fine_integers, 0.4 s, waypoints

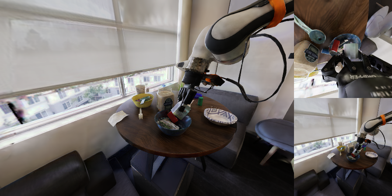R 568 170 122, 14 40 -91, -67 71 21, 51. Camera 372 550 348, 69 -62 -38, -69 -72 -7
56762,17004,12201,-9829,26534,4799,5127

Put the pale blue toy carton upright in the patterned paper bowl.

50306,6194,11904,-7452,31610,2035,1086
